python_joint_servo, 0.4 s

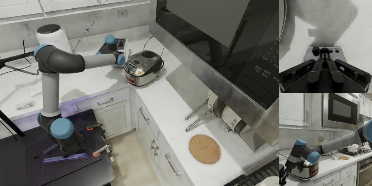R joints -149 -66 90 -136 -78 151, 520 524 104, 20 37 -91, -88 48 -1, 1. Camera 204 -655 927, 29 63 -72, 91 -42 0
arm.servo_j([-2.609, -1.150, 1.570, -2.371, -1.354, 2.643])
arm.gripper.move(0.001)

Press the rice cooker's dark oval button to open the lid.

arm.servo_j([-2.609, -1.210, 1.532, -2.279, -1.378, 2.596])
arm.gripper.move(0.000)
